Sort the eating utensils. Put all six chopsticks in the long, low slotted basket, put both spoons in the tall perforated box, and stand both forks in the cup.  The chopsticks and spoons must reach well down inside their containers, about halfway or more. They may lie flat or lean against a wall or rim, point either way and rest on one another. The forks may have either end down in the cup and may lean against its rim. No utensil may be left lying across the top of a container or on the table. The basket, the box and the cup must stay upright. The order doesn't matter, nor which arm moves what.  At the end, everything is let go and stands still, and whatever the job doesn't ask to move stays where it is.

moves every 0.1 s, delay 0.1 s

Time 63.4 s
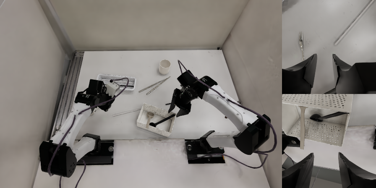C561 R545695333470595504591530471044 L458710352528586542576507435032

R586488530542497485500 L562528502495547499500
R587487532541498480500 L554518504497540498500
R589486534539501473500 L541507507499528496500
R592484535537504469500 L532502505500520496500
R588484532531507467500 L521499502500512496500
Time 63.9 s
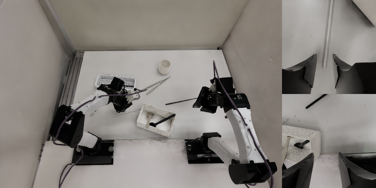C561 R581691341489586550593527475044 L478723352540591513534499406032

R585482529527509466500 L514496500500508497500
R571483525521508469500 L510495500500505497500
R563484522517508472500 L510494499500504497500
R547486517513506479500 L509495498499504497500
R536487513510505484500 L509496498499504497500
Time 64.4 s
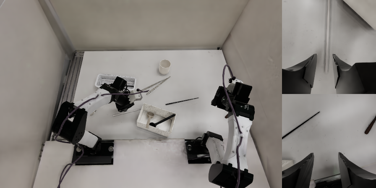C561 R602691346515576563594508467044 L479723353541590513530500405032

R525487511509503487500 L507496498499503497500
R518487510508502489500 L504498497499502498500
R515487509507502491500 L501500497
R513487508507502492500 L500500498
R513487508507501492500 L499500498
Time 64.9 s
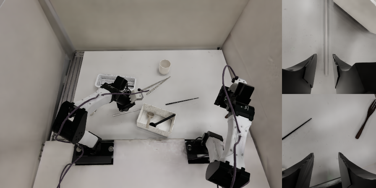C561 R607691347522573565594503465044 L481722353544589511527499404032

R512487508507501492500 L499500498
R511488508506501493500 L499500499
R509491506505501495500 L498500498
R506495504503501497500 L498500499
R503497502
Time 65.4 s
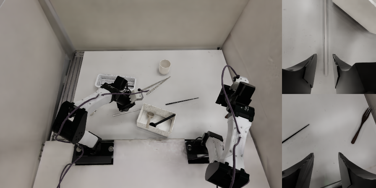C561 R609688349526568568594499465044 L481722352544589511527498404032

hold
hold
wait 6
L500505503502501499500
L501510506504501498500
L501523505504501499500
